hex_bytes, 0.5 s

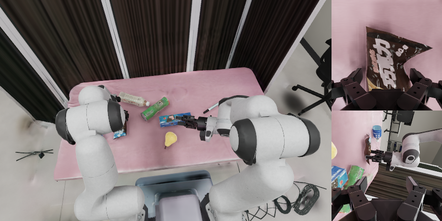R 44 925 554, -95 16 26, -20 -97 -15, 70. L -332 1111 671, 14 99 0, 99 -14 4, 85. Camera 1135, -2 83 56, 100 3 0

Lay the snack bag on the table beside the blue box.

8008008008008008002D379580E83D80080080000B
